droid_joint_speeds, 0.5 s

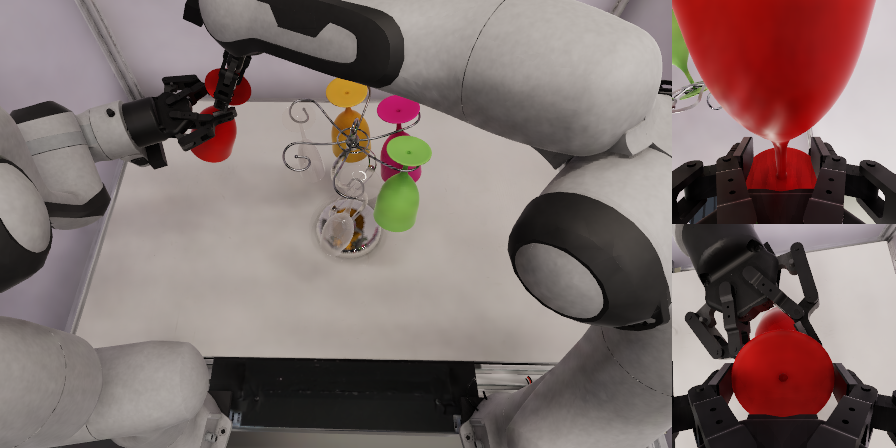R joints 37 10 6 -95 18 122 -91, 466 202 408, 2 40 -91, 99 -13 -3, 73. L joints 9 -8 13 -147 -89 88 -75, 467 219 377, 34 -94 5, 92 34 19, 47. Camera -98 9 947, 50 2 -87, 3 -100 -1

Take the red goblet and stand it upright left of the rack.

[0.00, 0.01, 0.00, 0.01, 0.00, -0.01, 0.00, 0.62, 0.00, 0.00, 0.00, 0.00, 0.00, 0.00, 0.00, 0.45]
